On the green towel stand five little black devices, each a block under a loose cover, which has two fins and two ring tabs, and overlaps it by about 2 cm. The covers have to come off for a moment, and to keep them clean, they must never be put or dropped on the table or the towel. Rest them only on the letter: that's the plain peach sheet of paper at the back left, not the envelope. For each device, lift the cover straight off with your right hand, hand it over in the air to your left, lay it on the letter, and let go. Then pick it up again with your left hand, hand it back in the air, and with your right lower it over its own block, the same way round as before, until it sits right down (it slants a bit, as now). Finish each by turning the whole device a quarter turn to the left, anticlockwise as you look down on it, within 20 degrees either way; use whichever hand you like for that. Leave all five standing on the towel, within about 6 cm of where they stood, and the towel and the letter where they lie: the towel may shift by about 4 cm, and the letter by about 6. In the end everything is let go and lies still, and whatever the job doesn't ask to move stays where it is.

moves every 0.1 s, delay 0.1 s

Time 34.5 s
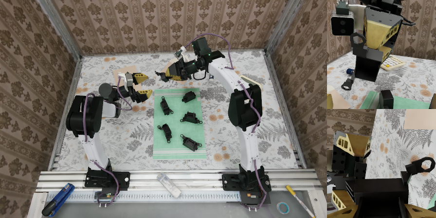C561 R499686393411545495542587526031 L479685384596488525525495403077

R539536483501495465490
R537531487502496468490
R535524491504497470490
R533518493506497471490
R533515495507497471490
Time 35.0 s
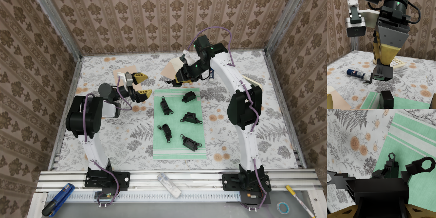C561 R512696392436576499571560535031 L478685384596488525525496403077

R530512495508497471490
R527509495508497471490
R523509495507497473490
R522510495506497474490
R519511495503497478490
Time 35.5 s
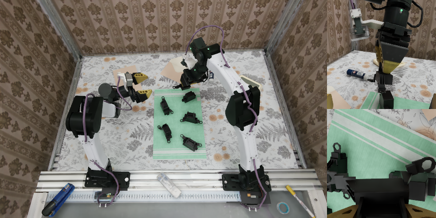C561 R521703393464593508586529542031 L478685384596488525525496403077

R517513494500498482490
R514515493498498486490
R511513492496499490490
R508516491495499492490
R506518490493499493490
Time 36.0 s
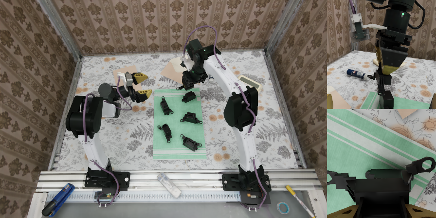C561 R525704394479597514589513544031 L478685384596488525525496403077

R504521489492499494490
R504521489492499494490
R503520489492499495490
R503518489492499495490
R503517489492499496490
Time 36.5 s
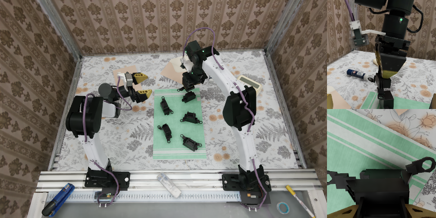C561 R525707395482598512589511544031 L478685384596488525525496403077

R503515489493499496490
R503512489493499496490
R503510489494499496490
R503510489494499497490
R503510489494499497490
R503509490494499497490
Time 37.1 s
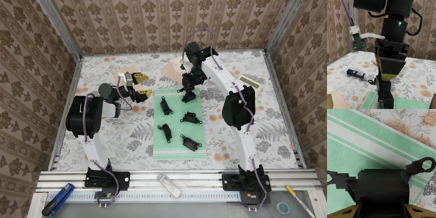C561 R526709394483598511589511544031 L478685384596488525525496403077

R502508491495499497490
R502505494496499498490
R501499498
R500496500
R500495503
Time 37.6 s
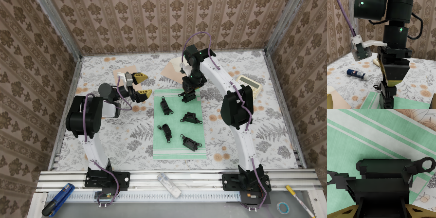C561 R526713391486599504589511544031 L478685384596488525525496403077

R499495504
R499495504
R499496503
R500498502
hold
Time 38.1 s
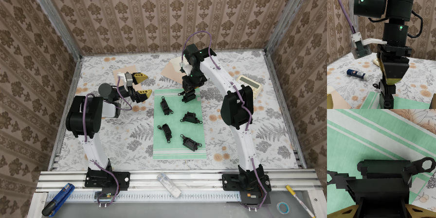C561 R526711392486599505589511545031 L478685384596488525525496403077

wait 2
R500504500
R500507500498500499490
R500511499
R501514500497500499490
R501515499497500498490
R501516499496500498490
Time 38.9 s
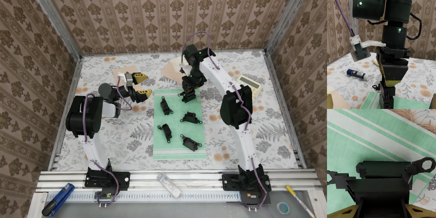C561 R526713392486599504589511545031 L478685384596488525525496403077

R500513499497500499490
R501511499497500499490
R501508499
R500508499
R500510498498500499490
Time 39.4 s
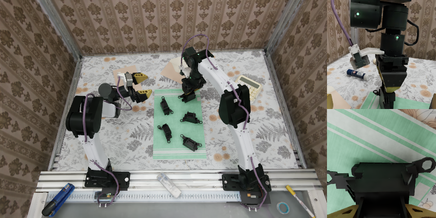C561 R526717392488599501589511544031 L478685384596488525525496403077

R500513498497500499490
R501512498497500499490
R501510499
R501506499
R500503499
R500503499
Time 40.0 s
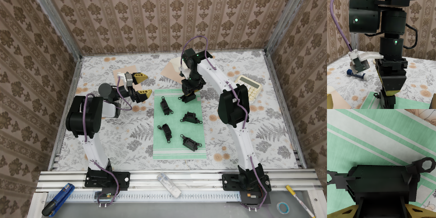C561 R526720391489599499589511544031 L478685384596488525525496403078

R500503499
R500503499
R500503499
R500503499
R501502499
hold
hold
hold
R500502499
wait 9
R502502499500497500490
R504503498500493500490
R505503495500486500490
R505503491499479500490
R506503488499475500490
R507503485498473500490
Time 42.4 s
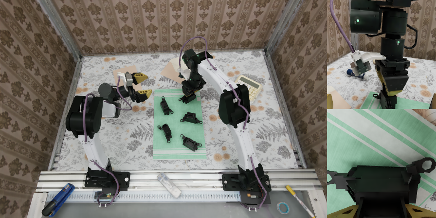C561 R526720391488599499582510556031 L478685384596488525525495403078

R508503484498473500490
R508503484498474500490
R506503487498480500490
R506502488498479500490
R505502488498477500490
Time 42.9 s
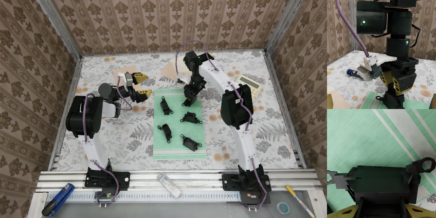C561 R528720387489599496562510578031 L478685384596488525525495403078

R505502488497474500490
R504502488497472500490
R503502490497471499490
R503502491497471499490
R502501493497471499490
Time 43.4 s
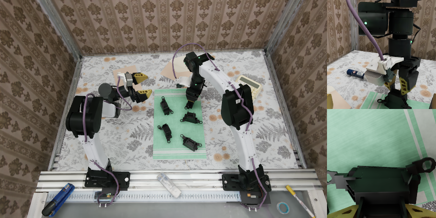C561 R528720385489599493535510593031 L478685384596488525525495403078

R502501496497471499490
R502501497498471499490
R502501497498471500490
R502501497498471500490
R501501497498471499490
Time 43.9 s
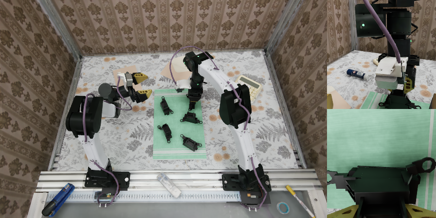C561 R529720384492599490503510599031 L478685384596488525525495403078

R501500497498471499490
R501499497498471499490
R500499496498474499490
R500499495498478499490
R500499494498485499490
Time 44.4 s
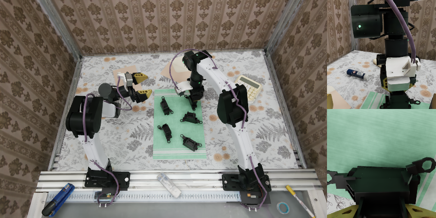C561 R529720385495599488471510595031 L478685384596488525525495403078

R499499495498491499490
R499499496498495499490
R499499496498496499490
R499499496498497499490
R499499496498498499490
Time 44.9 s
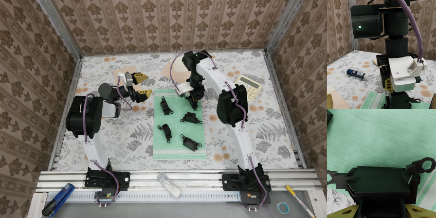C561 R529720385496599488463510592031 L478685384596488525525495403078

R499499496
R499499496
R499499496
R499499497
R500500498
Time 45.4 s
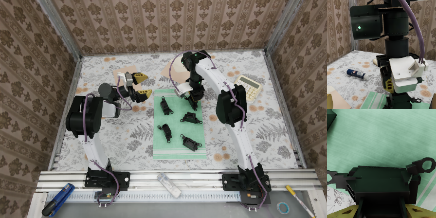C561 R529720384497599486461511591031 L478685384596488525525495403078

hold
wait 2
R500500500499500500525
R500500500499500500525
R500499500500500500522
R499495501
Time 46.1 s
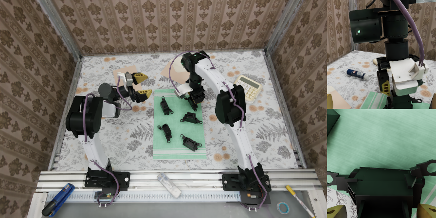C561 R529721383498599484461514591055 L478685384596488525525495403078

R498492502502500502500
R499492502502500502500
R498492503503500502500
R498484503504500503500
R498476504506501503500
R498460504510500505500
R497444505514500507500
R498432503517500509500
R499429501518500509500
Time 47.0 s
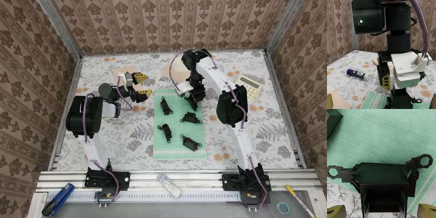C561 R529714384495599490461508592055 L478685384596488525525495403078

R499451500512505506500
R499475500506509504500
R499494499501517502500
R498500498500523502500
R498500496500528502500
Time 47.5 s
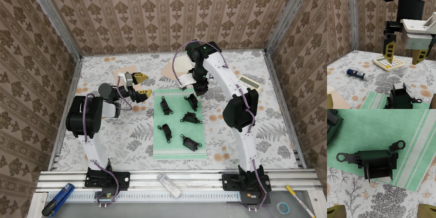C561 R529700383490600501468496595055 L478685384596488525525495403078

R495495497503531503500
R493490499506532504500
R493489500507533504500
R493490501507533504500
R494493502506533503500
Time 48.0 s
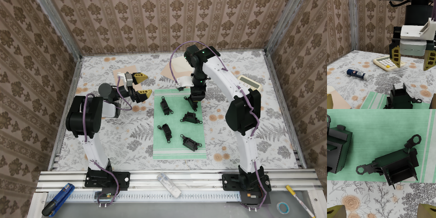C561 R529701378491600499500501600055 L478685384596488525525495403078

R495495502506533503500
R495495502506534502500
R496494501507534502500
R495493502508534502500
R496493502508534502500
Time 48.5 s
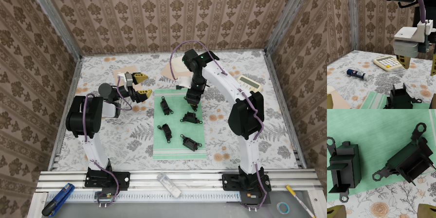C561 R528702373492600500536503593055 L478685384596488525525495403078

R496493503508534502500
R497494503507534502500
R497495503507534502500
R497495502507534502500
R496495502507534502500
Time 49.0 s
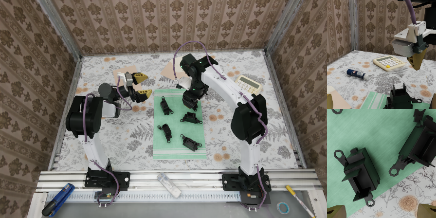C561 R527703368494600501567503575055 L478685384596488525525495403078

R496494502508534502500
R496494502508534502500
R497495502508534502500
R498495502508534502500
R498495502507535502500
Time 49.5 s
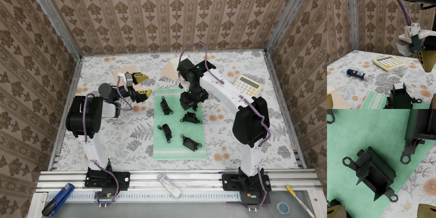C561 R526703364496600502589502546055 L478685384596488525525495403078

R498495502507535502500
R497495502507534502500
R498496501507534502500
R498496502508534502500
R498496503508534502500
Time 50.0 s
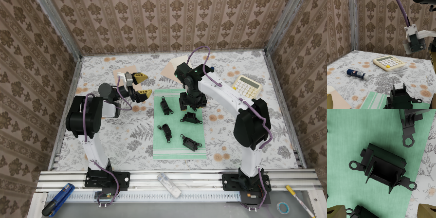C561 R525704360498600502599501511055 L478685384596488525525495403078

R499498505507532501500
R499500506507529500500
R500503508506523499500
R500506508505518499500
R501508508504513498500
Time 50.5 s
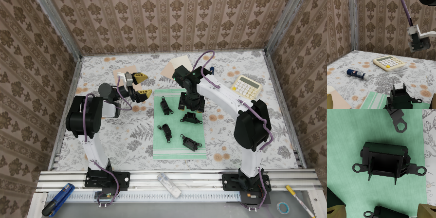C561 R524704358500600503598501480055 L478685384596488525525495403078

R501509509504510498500
R501511509503507497500
R501514509503505496500
R501515509503504496500
R501515509503504496500
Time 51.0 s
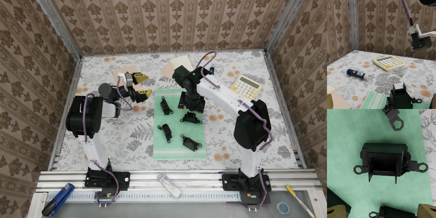C561 R524705358500600503596501473055 L478685384596488525525495403078

R501514509503503496500
R501513509503503497500
R501512509503503497500
R501512509503503497500
R501512509503503497500
R501510508503502497500
